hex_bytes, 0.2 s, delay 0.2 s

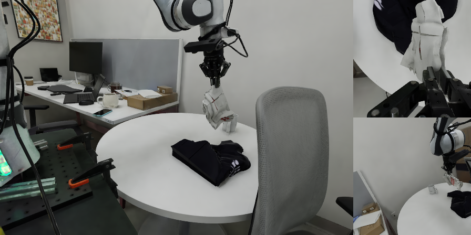R 163 98 717, 20 97 9, -72 8 69, 9. Camera 399, 2 33 94, 100 -6 0

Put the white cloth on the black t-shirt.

8925D08AD85182A841FFF
